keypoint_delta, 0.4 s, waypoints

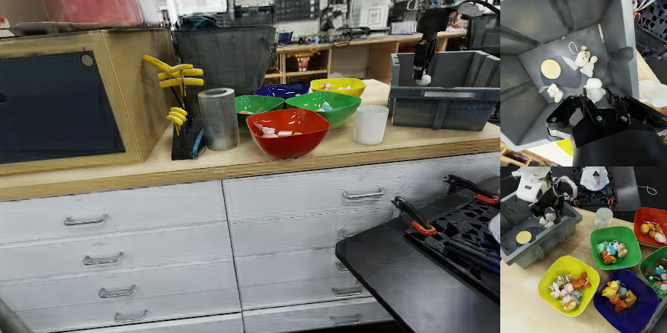R 501 173 809, -1 100 0, -69 -1 -72, 47. Camera 312, -4 48 87, 100 8 0

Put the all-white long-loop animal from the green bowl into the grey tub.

R503578498476500472528500528
